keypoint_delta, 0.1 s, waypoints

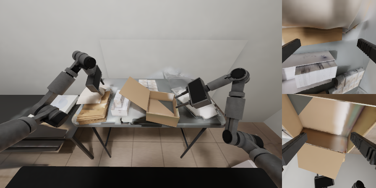R 234 435 439, -59 77 23, -14 18 -97, 68. L -297 446 589, 2 93 38, -4 -37 93, 91. Base. Head 0 40. Camera 590, 0 64 76, 100 0 0

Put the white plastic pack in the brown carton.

R501500500500502497499500505 L500498500500499503500502495 B500500500 E500500
